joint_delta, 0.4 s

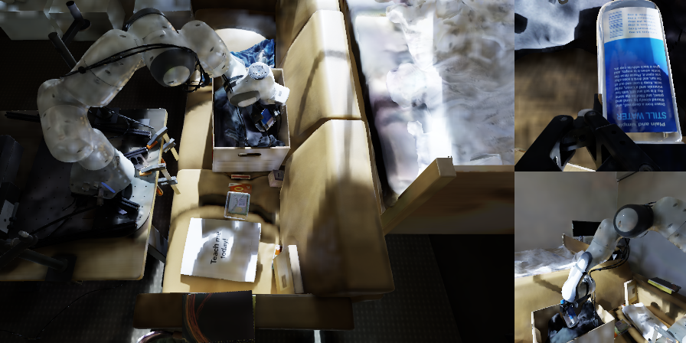R joints 24 55 7 -104 11 173 -9, 588 347 -98, 17 22 -96, -46 88 12, 62. Camera 508 -536 1063, 1 46 -89, 100 -2 0

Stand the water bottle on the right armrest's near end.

R505272487344511420541482
